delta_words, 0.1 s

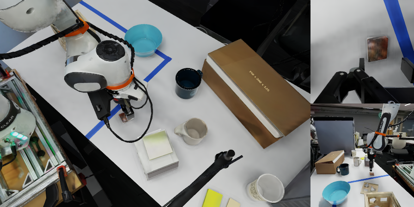R -113 777 371, -1 100 0, -43 0 90, 62. Camera 842, 0 89 46, 100 0 0

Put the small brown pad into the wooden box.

R right 2 down 3 near 1 tipaway 0 close 1
